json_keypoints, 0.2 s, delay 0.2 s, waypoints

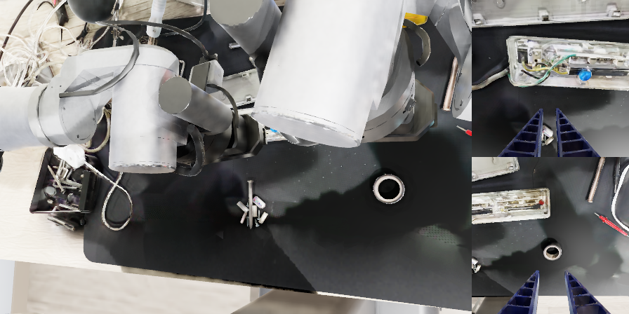R 262 -168 165, 0 0 -100, 1 -100 0, 31. L 257 41 58, 1 0 -100, 16 -99 0, 17. Camera 179 -209 696, 10 38 -92, 3 -92 -38
{"right": {"points": [261.5, -168.3, 285.1, 261.7, -142.8, 165.1, 262.2, -193.6, 165.0]}, "left": {"points": [256.3, 40.8, 178.0, 260.4, 22.3, 58.0, 254.6, 59.0, 57.9]}}

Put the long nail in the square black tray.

{"right": {"points": [261.2, -168.2, 285.1, 261.6, -143.1, 165.1, 262.1, -192.9, 165.1]}, "left": {"points": [221.4, 46.1, 169.7, 222.9, 28.0, 49.7, 220.0, 64.4, 49.7]}}
